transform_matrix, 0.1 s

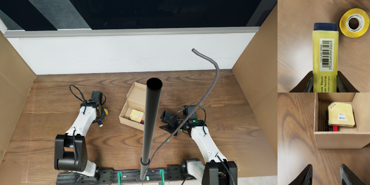R 238 -134 145, 32 68 -66, 92 -40 3, 34. L 312 247 115, 24 15 -96, 48 -88 -2, 24. Camera -119 28 1008, 56 -4 -83, -5 -100 1
right matrix: 0.243 0.916 0.320 0.238 0.612 -0.401 0.681 -0.134 0.752 0.030 -0.658 0.145; gripper: 0.034
left matrix: 0.844 0.477 0.244 0.312 0.452 -0.878 0.154 0.247 0.287 -0.020 -0.958 0.115; gripper: 0.024

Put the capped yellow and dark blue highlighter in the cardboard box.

right matrix: 0.243 0.916 0.319 0.238 0.611 -0.400 0.683 -0.134 0.753 0.030 -0.657 0.145
left matrix: 0.761 0.599 0.249 0.328 0.565 -0.801 0.199 0.210 0.318 -0.011 -0.948 0.129; gripper: 0.007
